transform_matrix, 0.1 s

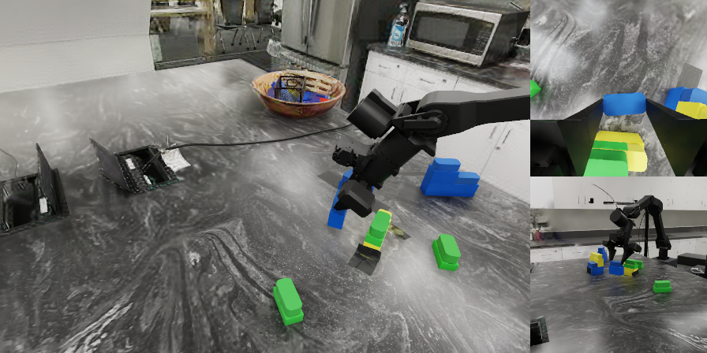R 517 51 84, 45 5 -89, 12 -99 1, 54. Camera 386 575 494, 43 -69 -58, -84 -55 4
matrix: 0.882 0.123 0.455 0.517 0.114 -0.992 0.048 0.051 0.457 0.009 -0.889 0.084; gripper: 0.054

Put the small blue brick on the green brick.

matrix: 0.882 0.120 0.456 0.516 0.110 -0.993 0.048 0.051 0.458 0.008 -0.889 0.085; gripper: 0.012
